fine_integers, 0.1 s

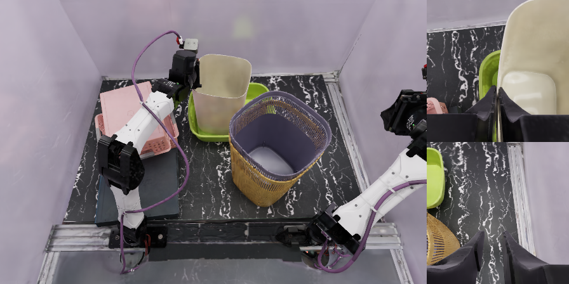R 214 -412 420, 90 -8 -42, -8 -100 0, 22. L 511 108 261, 89 -12 -44, -12 -99 2, 4. Camera -181 25 951, 51 1 -86, -1 -100 -2
21413,-41218,42047,26106,-1034,16593,2205,51069,10751,26095,25967,-1380,16148,372

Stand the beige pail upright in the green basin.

21418,-41222,42059,26086,-1018,16614,2182,51274,10664,25773,25728,-1123,16349,0
